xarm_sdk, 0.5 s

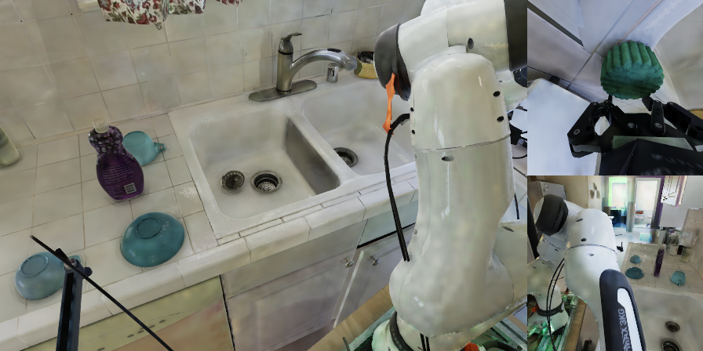R 302 -643 38, 32 -54 -78, 85 52 -1, 68. Camera -20 378 659, 58 -41 -71, -58 -81 0
arm.set_servo_cartesian([302.3, -642.7, 37.6, -179.3, 38.7, 121.9])
arm.set_gripper_position(661)

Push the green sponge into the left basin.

arm.set_servo_cartesian([251.1, -592.8, 21.4, -180.2, 34.3, 105.4])
arm.set_gripper_position(657)
